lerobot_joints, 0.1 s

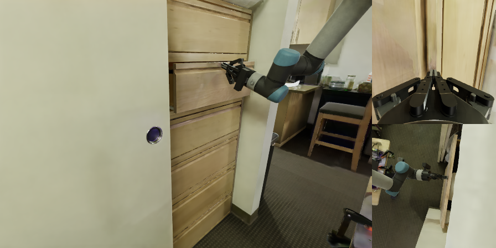R joints -200 -55 114 -80 71 97, 730 -41 691, 94 0 34, -34 0 94, 1. Camera 190 708 734, 69 -63 -35, -68 -74 1
{"j1.pos": -200.4, "j2.pos": -55.4, "j3.pos": 114.1, "j4.pos": -79.6, "j5.pos": 70.8, "j6.pos": 97.2, "grip.pos": 1}

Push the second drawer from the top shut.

{"j1.pos": -198.4, "j2.pos": -51.3, "j3.pos": 105.9, "j4.pos": -75.7, "j5.pos": 72.8, "j6.pos": 96.8, "grip.pos": 1}
